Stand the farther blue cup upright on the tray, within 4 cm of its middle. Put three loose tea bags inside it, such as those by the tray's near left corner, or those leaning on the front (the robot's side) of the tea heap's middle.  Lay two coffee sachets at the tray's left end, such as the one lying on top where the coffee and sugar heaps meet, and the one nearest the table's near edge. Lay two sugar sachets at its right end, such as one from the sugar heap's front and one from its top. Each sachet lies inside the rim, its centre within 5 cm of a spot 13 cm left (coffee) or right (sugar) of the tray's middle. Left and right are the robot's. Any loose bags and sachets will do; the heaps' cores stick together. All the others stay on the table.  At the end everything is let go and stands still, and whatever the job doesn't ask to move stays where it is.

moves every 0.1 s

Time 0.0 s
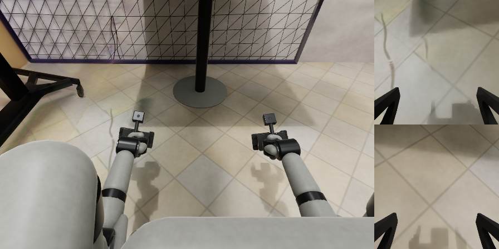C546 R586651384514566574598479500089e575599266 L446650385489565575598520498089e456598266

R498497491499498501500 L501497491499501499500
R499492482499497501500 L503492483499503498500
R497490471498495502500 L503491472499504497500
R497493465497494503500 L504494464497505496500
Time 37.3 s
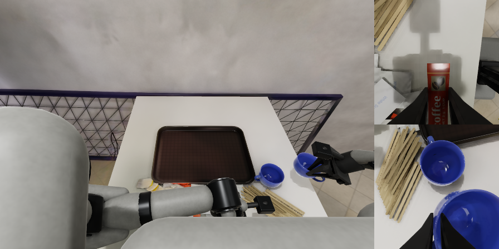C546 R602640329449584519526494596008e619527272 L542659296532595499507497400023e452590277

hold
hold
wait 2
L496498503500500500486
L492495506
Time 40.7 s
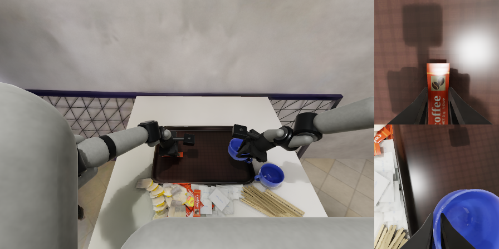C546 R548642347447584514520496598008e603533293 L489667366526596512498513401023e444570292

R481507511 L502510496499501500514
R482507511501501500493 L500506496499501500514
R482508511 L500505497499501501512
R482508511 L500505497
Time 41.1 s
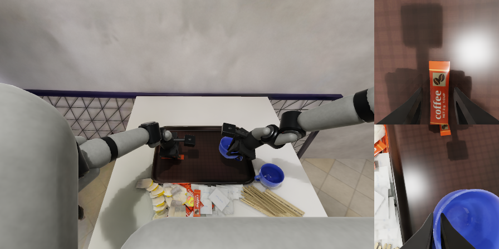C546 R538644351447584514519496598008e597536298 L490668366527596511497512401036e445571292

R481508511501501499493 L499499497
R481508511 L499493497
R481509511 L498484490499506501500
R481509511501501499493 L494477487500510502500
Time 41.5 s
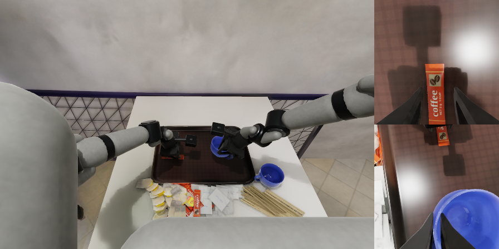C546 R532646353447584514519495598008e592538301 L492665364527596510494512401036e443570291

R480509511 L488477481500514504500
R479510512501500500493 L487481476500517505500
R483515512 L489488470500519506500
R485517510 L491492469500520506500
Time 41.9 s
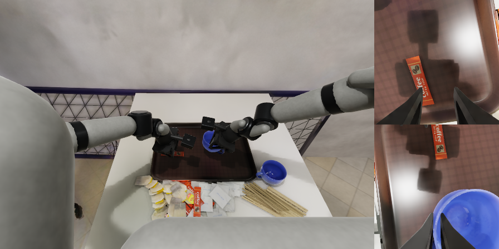C546 R519645353448584515519494598008e584542297 L485652349523597504466512407036e426558285

R490514507 L493498481500512504500
R490514507 L494498484501512504500
R496512506 L496500488500508504500
R491512506 L499497479500512504500
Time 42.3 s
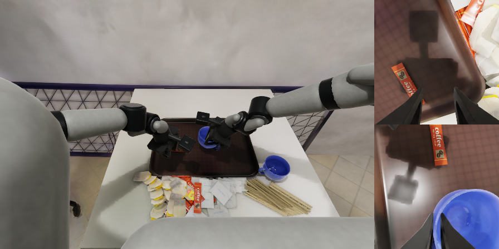C545 R519638358448584514517495598008e588538303 L488639346519598502453511412036e427545284

R495511506 L498500487500508503500
R493513507 L501499479500513504500
R494518506500501500493 L498499474500516506500
R495518505 L504497465500521506500
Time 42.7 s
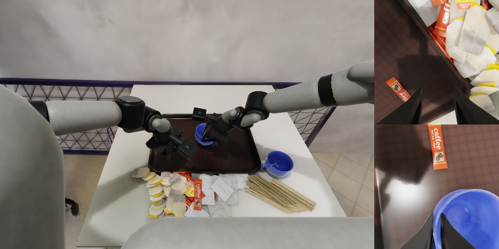C545 R513637361448584514517494598008e584540305 L486633340515599499440509421036e421540284

R498518504 L504499469501520506500
R501514504 L505501469501519506500
R500508504 L508501469501520506500
R501505503500501500522 L510501468501520506500
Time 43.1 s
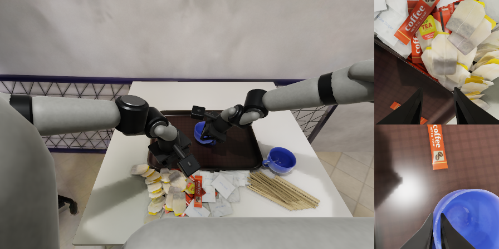C546 R514635360447584514517494598009e586539303 L492625324507600497418504443036e423533279

R502504502499501500522 L511500469500520506500
R502504502499501500519 L514501470501520506500
R502503502 L515503472501520506500
R506496501 L522505472500522506500
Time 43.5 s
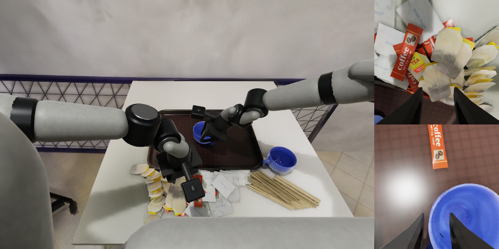C546 R514635360447584514517495598029e587538303 L497625312499600497406498467036e424532280

R508488500 L522507476501521506500
R510479499 L524508482501520505500
R510476498 L523509486500518504500
R509479498e507480494 L518509493501513504500
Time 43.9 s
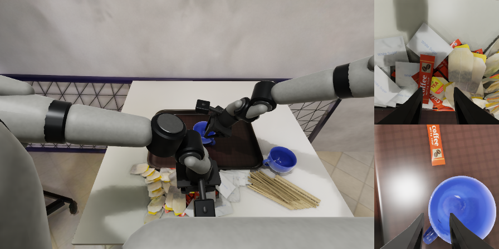C546 R518627360447584514517495598029e590534301 L506627306493600499401493491036e430535287

R507485498e504484496 L510512498501509504500
R507491499 L506514498500507503500
R505493498 L504514500500505502500
R505496497 L503512499500504502500
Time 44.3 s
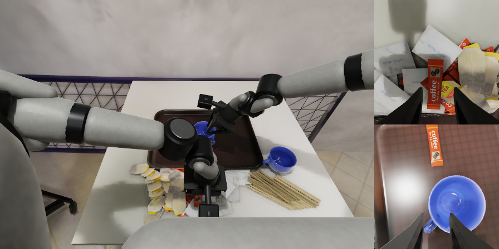C546 R519623360447584514517494598029e591530300 L510630305491600500400491499036e434538291

R504496498 L502511499500504502500
R504499498 L500511499500503502500
R503502497 L498511500
R503503498 L497511499
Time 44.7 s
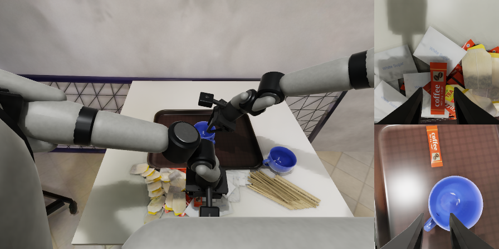C546 R519621360447583514517494598029e592529299 L510633305490600501400490502036e435540292

R503503498 L498509499
R503503498 L498507499
R502503498 L498505500
R501502499 L498504501
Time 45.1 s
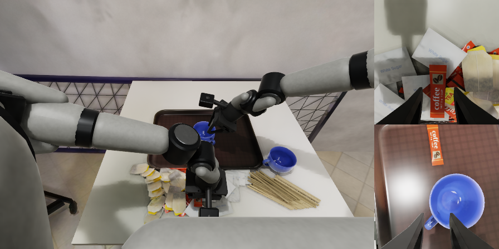C546 R520622359447584514517495598029e592529299 L510634305490599501401490502036e435541292

L498504500
L498504500
L499503500
L499502500
hold
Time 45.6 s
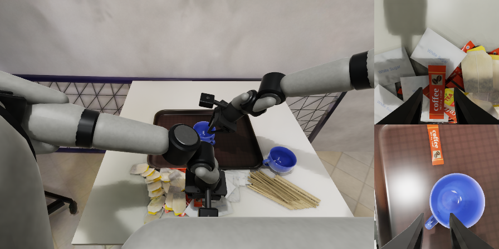C546 R520622359447584514517495598029e592529299 L510634305490599501401490502036e435541292

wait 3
R505501498501498499500 L500509499
R510501496501496497500 L500517497499501499500
R520500492501492495500 L499522497
R527499490502489494500 L500522498
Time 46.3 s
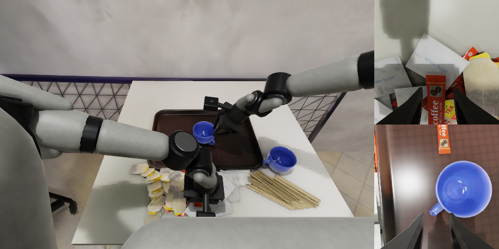C546 R524622357450586511512495599029e594527298 L509639305489599500401489503036e436544293

R531498489503488493500 L500516500
R531497489503488493500 L501510499
R530496488502487493500 L502504501500500499480
R531496489502488493500 L502502500500500499480
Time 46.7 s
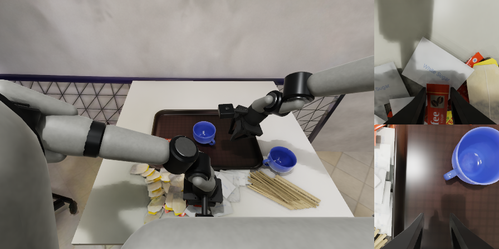C546 R538622351458591504495493600029e599522293 L509644305489599500401489504028e437546293

R530497489503488493500 L502501500500500499489
R530497489503487494500e515495484 L502501500500500499493
R529497489502487494500e514496484 L502496500500500499492
R527497490502489494500 L502491500500500499492
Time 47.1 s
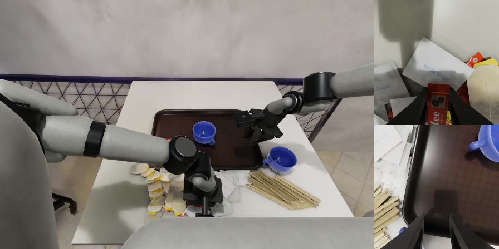C546 R551622346467594500478492597029e604519287 L509644305489599500401489504024e437546293

R517498493502492496500 L501491501
R513498495502493497500 L502486500
R513499495502493497500 L501484502
R513500495501494497500 L501483502
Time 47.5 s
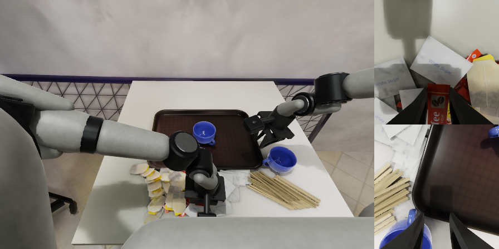C546 R559621343473596498467493594029e606517284 L510639304491600500400491505024e436544293

R510499497501495498500 L499487502
R508499498501496498500 L499489500
R504500498501497499500 L500492501
R503500498501496499500 L500492501
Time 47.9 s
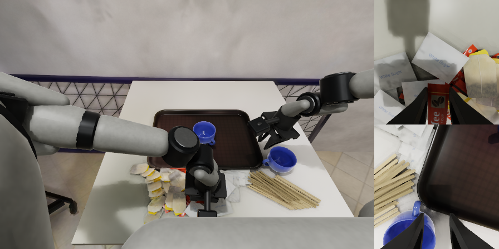C546 R562621342475597498464493593029e607516282 L510636304491600500400491504024e436542292

R505501498501496498500 L499492501
R506501498501496498500 L500490501
R506500497500496499500 L500490502
R503500498 L500493501
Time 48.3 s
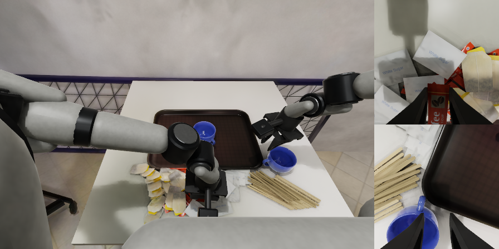C546 R564621340478597497460494592029e607515281 L510633304491600500400491504024e435540292

L499496500
L499498500
L500498500
L500498500
L500498500
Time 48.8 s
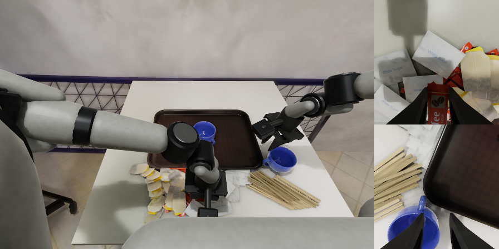C546 R564621340478597497460494591029e607515281 L510633304491600500401491504024e435540292

hold
hold
hold
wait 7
R500502497501498499500 L497498502501497499485
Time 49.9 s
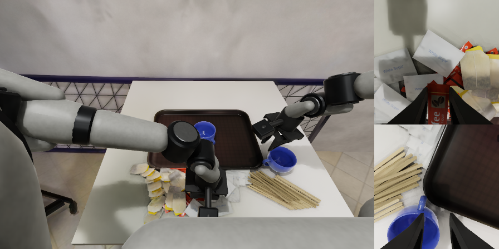C546 R564621340478598497459494591029e607515281 L510632304491600500401491504024e434539292

R500502493501495499500 L493494505501494499490
R497502486502489500500 L488490513501488497490
R496503481503485500500 L485487520501483496490
R491503480503484500500 L484489526502481495490
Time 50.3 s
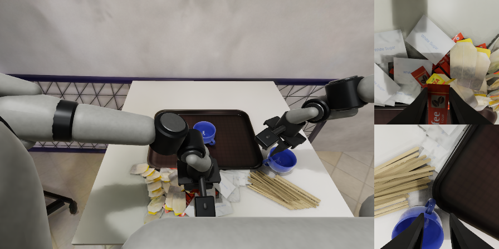C546 R564622334481598496444492582029e608513280 L505627310493600499401493487024e430536288

R488502481503484500500 L485492528502481495490
R487502482503483500531 L487495530501481495490
R487503481503483500531 L488498532501481496490
R486504482503483500519 L488502534502480496490
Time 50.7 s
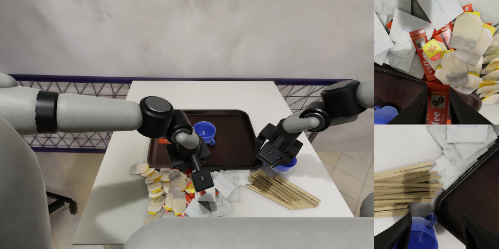C546 R560622328482598496428490568056e607512279 L501623320498600501406499465024e427533285

R484504482503483500500 L489504531501480495490
R483504482503482500500 L490505532501481495490
R482504482503482500500 L490506534501481496490
R483505482503482500500 L493508533501481496490
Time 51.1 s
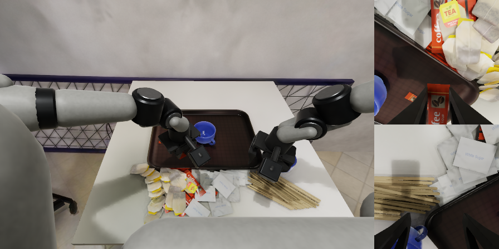C546 R554622322484599497413488548059e606511280 L496623334503600503419504441024e426535285

R482506481502482500500 L494509532501481495490
R481507481502483499500 L497510532501481494490
R482506482502483499500 L496511532501481495490
R483505480501483499500 L497511530501481496490
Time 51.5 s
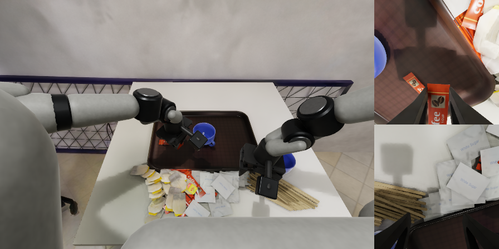C545 R545623317487599497403488521059e604512285 L490625350507599507441510420024e427538289

R483501480502483499500e528541486 L501507531501481495490
R481502481502484500500e523542486 L502509533502481495490
R482505479500485501500 L500515530501481495490
R482505482501483499500 L502519527501482495490
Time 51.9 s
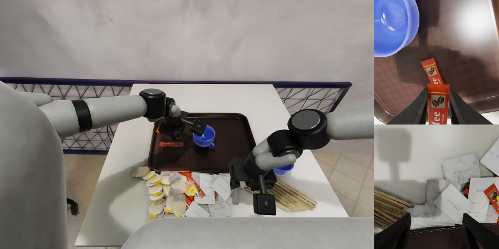C545 R538631312488599498401488501059e609531282 L490635362511599511462514409024e430551293

R482504484502482499500e492508511 L504520528501482495490
R481506482501482499500e489507513 L506523525501482495490
R482507483501482499500 L508526522501482495490
R481506485502482499500 L508527514500486497490
